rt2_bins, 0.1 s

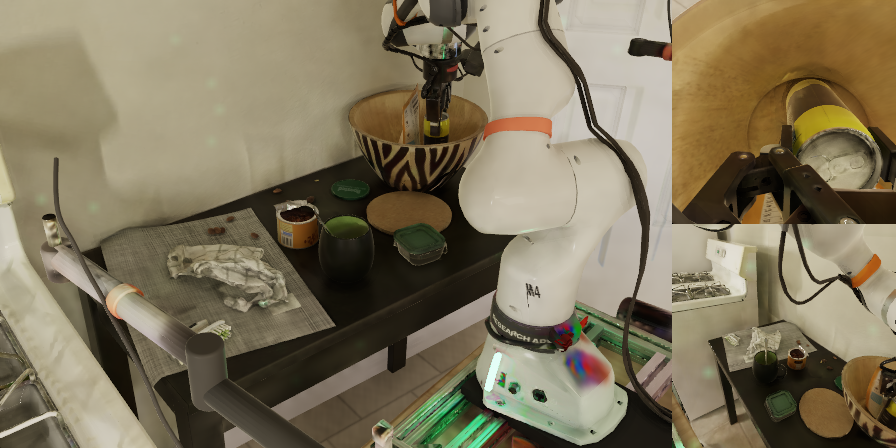R 527 -457 137, -4 -2 -100, -42 91 0, 58. Camera -427 846 871, 60 -61 -53, -72 -70 0

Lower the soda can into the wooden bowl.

0 128 128 128 129 128 128 25
